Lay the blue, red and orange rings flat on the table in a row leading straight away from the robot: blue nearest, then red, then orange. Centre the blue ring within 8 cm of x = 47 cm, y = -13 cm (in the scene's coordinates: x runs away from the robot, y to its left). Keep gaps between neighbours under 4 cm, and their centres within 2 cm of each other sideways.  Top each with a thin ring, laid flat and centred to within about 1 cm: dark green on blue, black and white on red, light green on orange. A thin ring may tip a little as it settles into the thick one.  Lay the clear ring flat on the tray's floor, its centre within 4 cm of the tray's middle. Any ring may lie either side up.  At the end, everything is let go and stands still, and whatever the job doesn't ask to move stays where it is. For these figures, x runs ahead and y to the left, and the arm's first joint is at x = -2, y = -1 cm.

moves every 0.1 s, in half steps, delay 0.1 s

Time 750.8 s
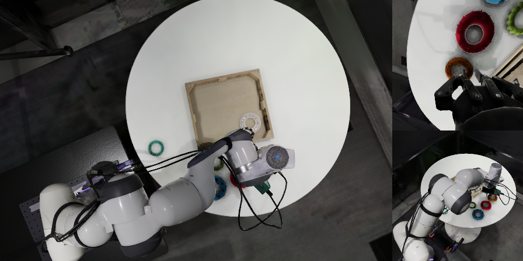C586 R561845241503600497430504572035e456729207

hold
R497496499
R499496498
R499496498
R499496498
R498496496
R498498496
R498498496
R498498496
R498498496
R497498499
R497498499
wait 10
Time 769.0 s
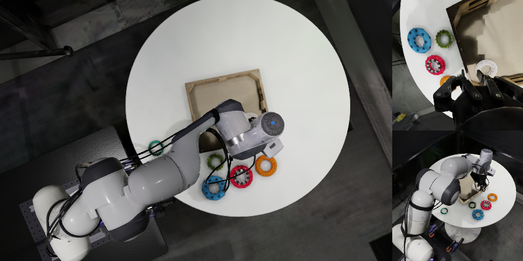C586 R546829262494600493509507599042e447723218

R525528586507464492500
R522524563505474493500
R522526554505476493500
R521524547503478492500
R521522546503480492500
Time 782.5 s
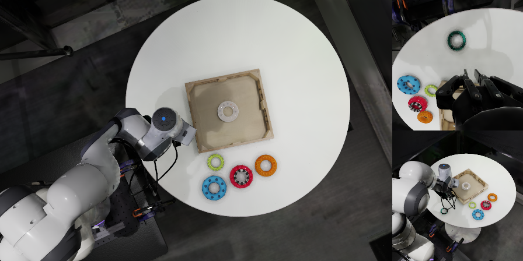C586 R475836268500600498473502596028e407698204

R431500465504504500500
R440498470505504502500
R442500473505504502500
R447498475505504502500
R454498479504504500500
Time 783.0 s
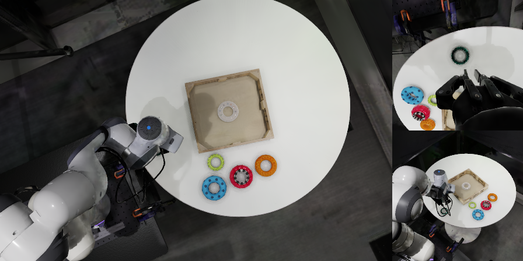C586 R465838262500600498473502596028e401696200

R458496483504504500500
R463494485504504500500
R467494487505504502500
R468494489505504502500
R468496489504504503500
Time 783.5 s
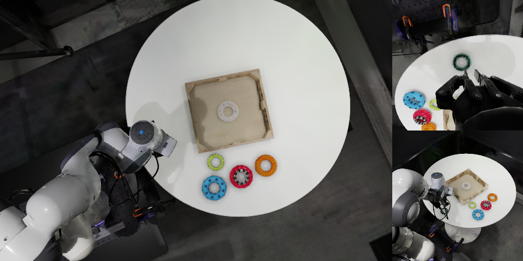C586 R460839260501600498473502596028e398696198

R470494490
R477494494
R482492496504504500500
R486492498504504500500
R486492498504504500500
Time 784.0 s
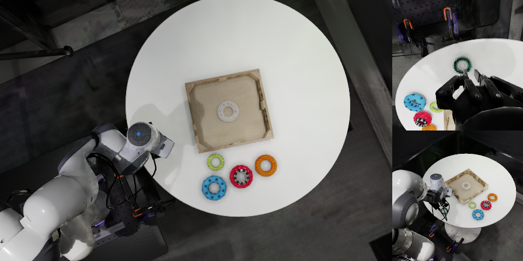C586 R458840259501600498473502596028e396696197

R486492498503504501500
R488492499
R490494498
R495496498
hold
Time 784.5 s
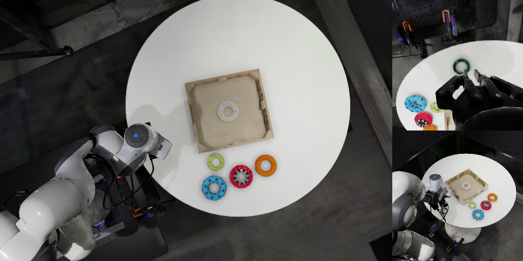C586 R456839259501600500474501597028e395695196

hold
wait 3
R502514499
R500526500
R501540502
R504550503
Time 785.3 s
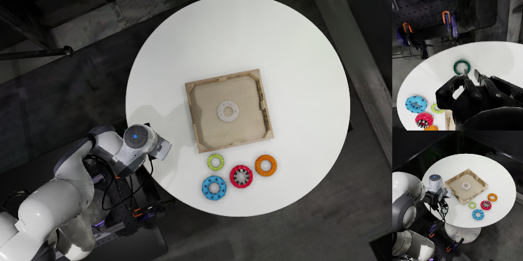C586 R455839258500600500475501597028e395695196

R504550504
R507546505
R509536504
R511528504
R513518503
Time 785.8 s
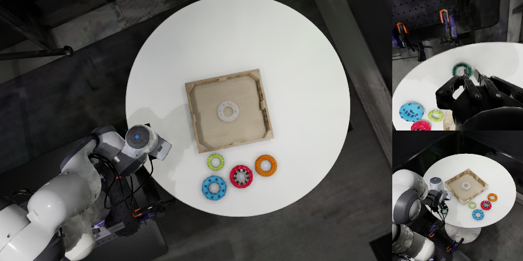C586 R454845258499600500476500597028e399696199

R513514503
R513510503
R513510503
R513510503
R513510503
R512508501
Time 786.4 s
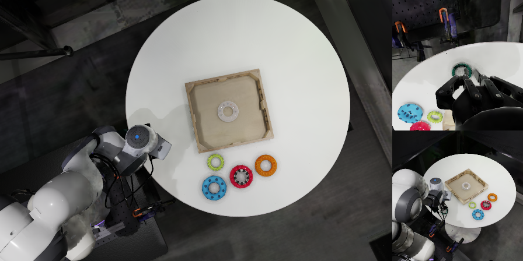C586 R454846258500600500475500597028e400696200

R510506502
R507502501500500500471
R505500502500500500471
R504498503500500500474
R501498502500500500484
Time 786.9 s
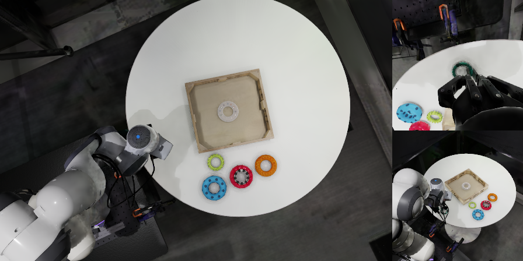C586 R456848258500600499475501597014e402697201

R498498501500500500488
R498500501500500500488
R497500499500500500488
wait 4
R497488499
R497476499
R499458498
R499440498
R496446497
R494458496
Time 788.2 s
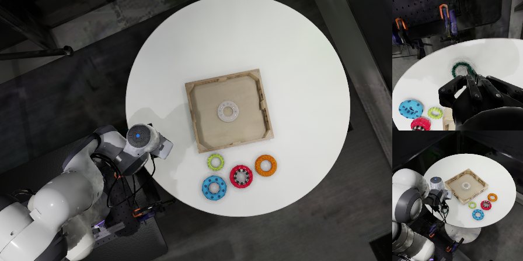C586 R457844259501600499475501597012e400696200

R489474496
R487484497
R487490497
R490494498
R493498499
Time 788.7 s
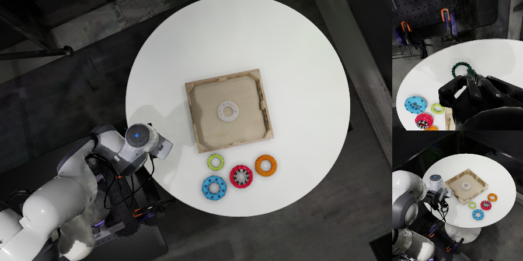C586 R456840259501600499476501597012e396696197

R496500500
hold
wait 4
R515496490
R529490481502498499490
R548484467502496499490
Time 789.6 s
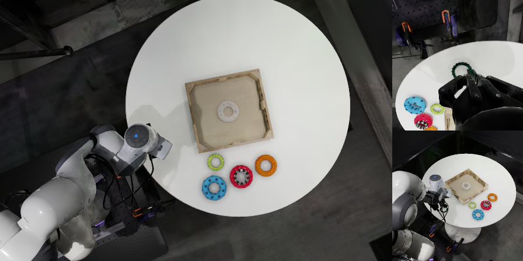C586 R456840258500600500475500597012e395696196

R565480456500494500490
R577480448500492500490
R586480444498492501490
R589482442497492499490
R589486442497490499490
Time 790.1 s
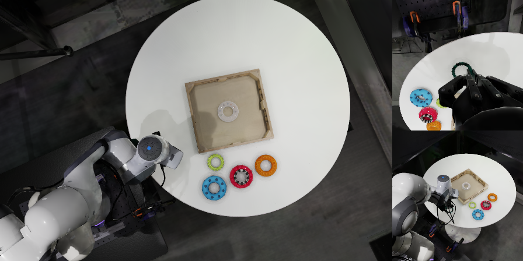C586 R467837250500600502471498596012e396695193

R592490443496490497490
R594494442495490498490
R596498441493490499490
R598502440493490499490
R598506440494490501490
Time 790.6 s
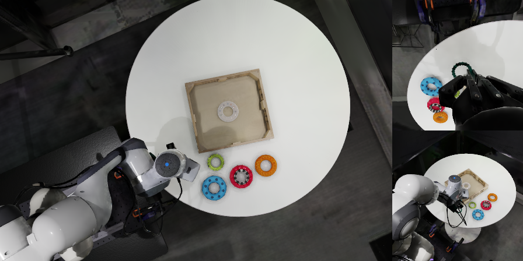C586 R481833240501600503466497594012e398696192

R597508438494490501490
R597512438494490501490
R599512439494490501490
R599514439494490501490
R597516443494490501490
